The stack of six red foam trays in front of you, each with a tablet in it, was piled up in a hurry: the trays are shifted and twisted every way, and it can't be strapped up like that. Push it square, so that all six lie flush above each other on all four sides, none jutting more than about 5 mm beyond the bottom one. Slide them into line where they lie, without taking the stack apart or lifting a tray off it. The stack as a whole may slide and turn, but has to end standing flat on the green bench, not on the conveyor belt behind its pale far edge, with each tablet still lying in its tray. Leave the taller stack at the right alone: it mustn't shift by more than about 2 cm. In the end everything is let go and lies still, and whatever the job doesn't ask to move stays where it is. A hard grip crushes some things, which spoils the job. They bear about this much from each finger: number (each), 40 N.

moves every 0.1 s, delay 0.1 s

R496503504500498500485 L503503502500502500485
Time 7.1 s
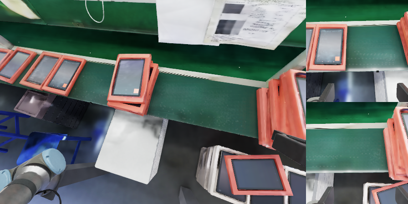C567 R571582257511587547597501476087 L350581315513588546596500474088

R492506507501495500485 L506506503500504500485
R489509510501493500487 L509509505501506499487
R489510510501493500500 L509509505501506499500
R489509510500494501500 L509509505501507499500
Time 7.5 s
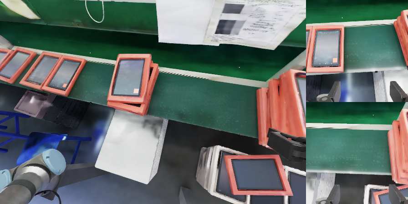C567 R568584260508587549598501482073 L353584316516587546595499468073

R488509510500494501500 L508509505500506500500
R489509509500494501500 L508509505500506499500
R489509509501494500485 L508509505500506499485
R490509510501494500485 L509509505501506499485
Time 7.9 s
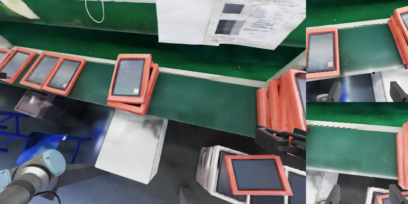C567 R564587263503587550599502490072 L356587318520587545592499461072

R489509510501493500487 L509509505501506500486
R489510510500493500500 L509509505501506500500
R488510510500493500500 L508509505500506499500
R488510510500494500500 L509510505500506499500
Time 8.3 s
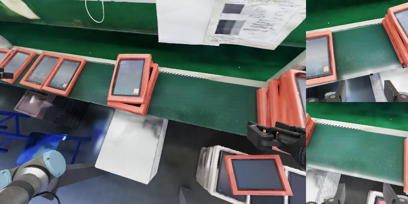C567 R560590267499586551600502498058 L359590319524586544589499454058

R489509509501494500500 L509509505500506499500
R490509509501494501485 L509509505501506500486
R489509510500494501485 L508509505501506499486
R489509510500494500486 L509509505500506499487
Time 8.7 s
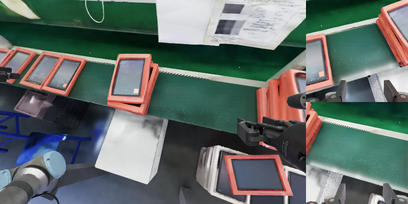C567 R556593270494585552600503506043 L362593321528586543585498448044

R489509510500494500500 L509509505500506499500
R489509509501493500500 L509509505500506500500
R489510510501493501500 L508509504501506500500
R490509509501494500500 L508509504501506499500
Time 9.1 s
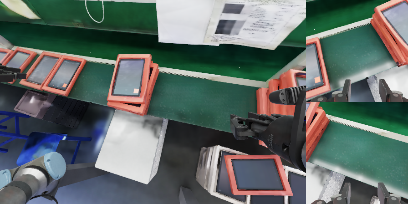C567 R553596273491585552599503513043 L364596323531586541582498442044

R489509510500494500486 L508509504501506499485
R489509509500494500486 L509509505500506499485
R489510510500493500487 L509509505500506500486
R489510509501493501500 L509509505500506500500
